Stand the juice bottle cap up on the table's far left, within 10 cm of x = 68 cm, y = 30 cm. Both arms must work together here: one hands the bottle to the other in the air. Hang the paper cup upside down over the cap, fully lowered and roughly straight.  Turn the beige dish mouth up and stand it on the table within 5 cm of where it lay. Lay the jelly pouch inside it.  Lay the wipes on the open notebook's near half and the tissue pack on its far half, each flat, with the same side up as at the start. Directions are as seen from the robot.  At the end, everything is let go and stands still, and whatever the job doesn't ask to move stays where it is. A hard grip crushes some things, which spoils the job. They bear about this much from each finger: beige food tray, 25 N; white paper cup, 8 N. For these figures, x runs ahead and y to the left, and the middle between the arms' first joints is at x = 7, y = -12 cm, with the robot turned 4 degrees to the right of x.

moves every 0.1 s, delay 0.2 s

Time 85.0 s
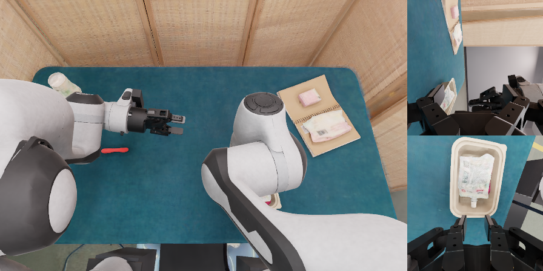C569 R527678282500597476526477406027e556553201 L487671323599514492514401499085e439567256

hold
hold
hold
hold
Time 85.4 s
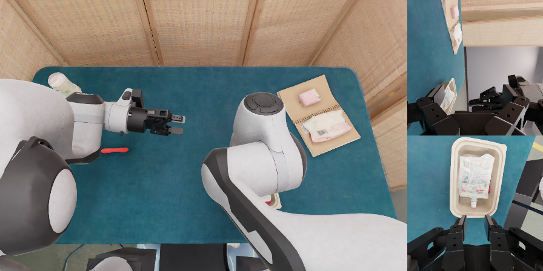C569 R527678282500597476526477406027e556553201 L487671323599514492514401499085e439567256

hold
hold
hold
hold
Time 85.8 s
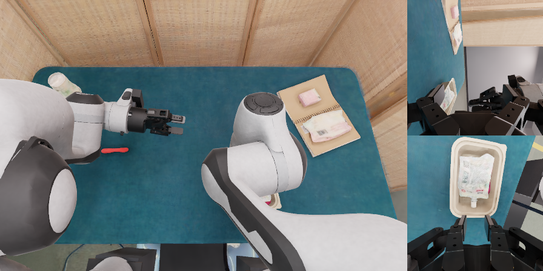C569 R527679282500597476526477406027e556553201 L487671323599514492514401499085e439567256

done
